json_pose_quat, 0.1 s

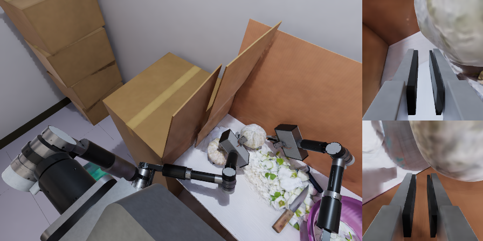R 703 -61 60, 22 62 -75, 18 73 66, 8. L 614 69 67, 86 24 -44, -4 -85 -53, 8. Camera 72 -11 882, 44 36 -83, 64 -77 0
{"right": {"position": [0.703, -0.061, 0.060], "rotation": [0.074, 0.123, 0.927, 0.346], "gripper": 0.008}, "left": {"position": [0.614, 0.069, 0.067], "rotation": [0.232, -0.836, 0.153, -0.473], "gripper": 0.008}}

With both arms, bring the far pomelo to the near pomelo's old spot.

{"right": {"position": [0.700, -0.058, 0.063], "rotation": [0.072, 0.119, 0.927, 0.347], "gripper": 0.009}, "left": {"position": [0.613, 0.066, 0.069], "rotation": [0.227, -0.835, 0.153, -0.477], "gripper": 0.009}}
